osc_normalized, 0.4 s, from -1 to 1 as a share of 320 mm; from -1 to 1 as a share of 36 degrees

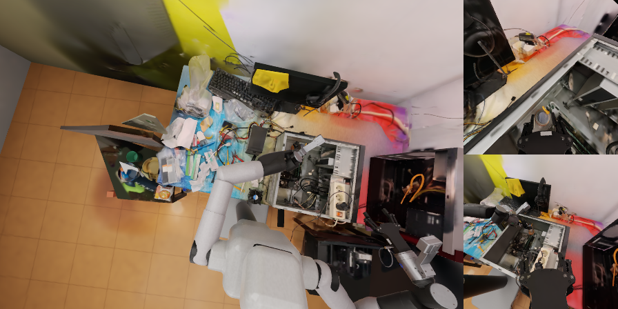R 255 -431 413, 76 30 -58, 36 -93 -1, 70. L 532 -206 116, 47 -41 -78, -67 -74 0, 44. Camera 308 174 1111, 10 2 -100, 20 -98 0

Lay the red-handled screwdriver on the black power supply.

[0.000, 0.000, 0.000, 0.000, 0.000, 0.000, -1.00, -0.048, 0.049, 0.079, 0.000, 0.000, 0.000, -0.23]
